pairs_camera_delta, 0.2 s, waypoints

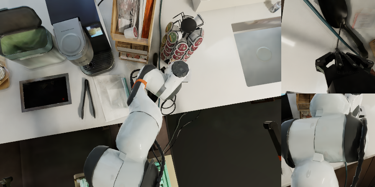R 154 -87 1034, 1 3 100, -63 -78 3, 2. Camera 1028, 0 -14 -99

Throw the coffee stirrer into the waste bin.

position x=+31 y=-11 z=-2 rotation rx=+8.3 ry=+3.3 rz=-0.8 grip=-2
